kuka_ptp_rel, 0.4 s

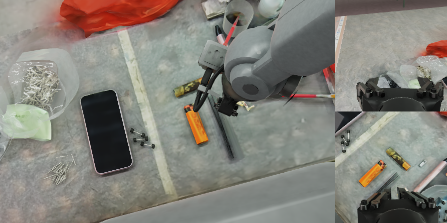R joints 47 61 -132 119 113 -17 19, 298 -183 51, 4 6 -100, 79 -61 -1, 16. L joints 117 -70 -71 -136 -24 34 31, 291 331 220, 77 -21 -60, -25 -97 2, 89. Camera 110 -20 1092, 19 -5 -98, -26 -97 0

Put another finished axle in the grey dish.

R: PTP_REL {A1 -3.91, A2 5.33, A3 5.60, A4 1.44, A5 3.45, A6 1.75, A7 6.08}
